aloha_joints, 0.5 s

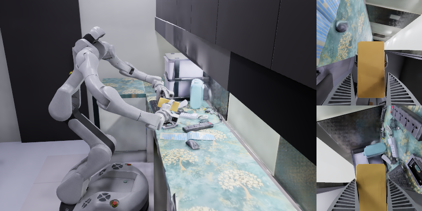R joints -5 -53 -72 -69 142 -61 27, 502 0 208, 20 98 -5, -25 0 -97, 66. L joints 37 55 31 -87 -148 60 1, 457 24 218, 26 -96 -10, 27 -3 96, 79. Camera 618 -1758 854, -11 93 -34, 99 12 0
[0.650, 0.952, 0.540, -1.514, -2.584, 1.054, 0.020, 0.65, -0.094, -0.926, -1.256, -1.200, 2.476, -1.057, 0.474, 0.55]

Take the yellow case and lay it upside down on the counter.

[0.658, 1.003, 0.512, -1.498, -2.575, 1.100, -0.007, 0.66, -0.077, -0.929, -1.250, -1.153, 2.397, -1.108, 0.533, 0.43]
